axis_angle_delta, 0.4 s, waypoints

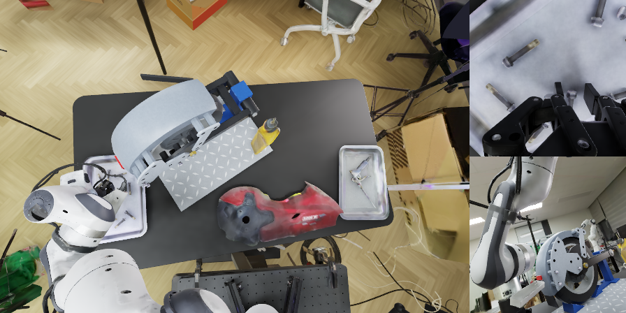R 498 487 20, 4 -4 -100, -82 58 -6, 32. Camera 461 135 904, 15 -15 -98, -13 -98 13

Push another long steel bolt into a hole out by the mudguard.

position: 0.0 0.0 -0.1; rotation: 0.99 -0.04 -0.13 0.3; gripper: 3.1
